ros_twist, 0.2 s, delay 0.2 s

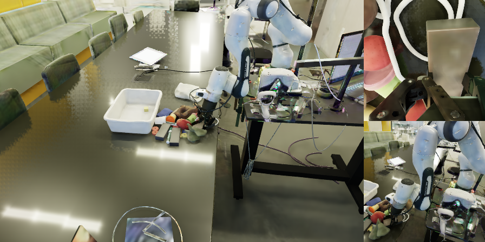R 432 332 24, 24 18 -95, -60 80 0, 45. Camera 386 1437 833, 12 -81 -58, -99 -14 0

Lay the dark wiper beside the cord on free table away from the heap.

twist: {linear: {x: 0.037, y: 0.127, z: 0.177}, angular: {x: 0.01, y: -0.04, z: 0.19}}
gripper: {position: 0.006}
